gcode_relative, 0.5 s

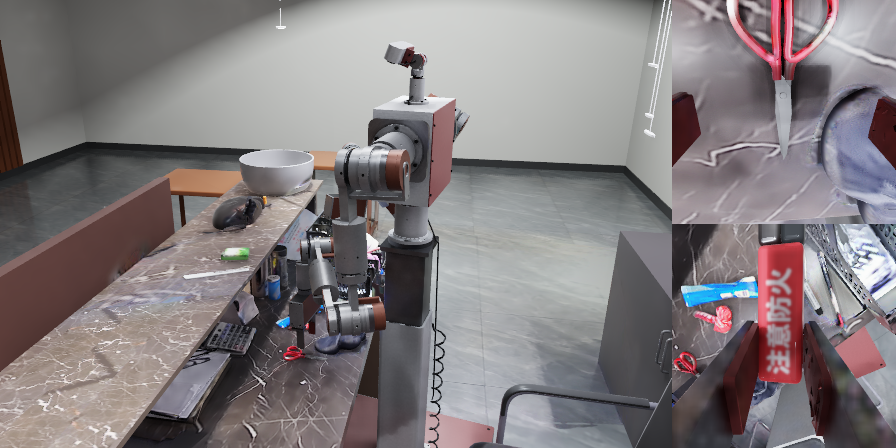R 300 -175 273, 12 10 -99, -57 -81 -15, 21. L 270 188 73, -1 1 -100, 5 -100 -1, 84. Camera -429 1654 1043, 36 -87 -34, -93 -38 0

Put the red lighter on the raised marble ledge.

T1 G91 G1 X52.2 Y26.0 Z62.3 A-1.3 B-6.7 C18.2 S15.5
T2 G91 G1 X0.0 Y0.0 Z0.0 A0.0 B0.0 C0.0 S83.8
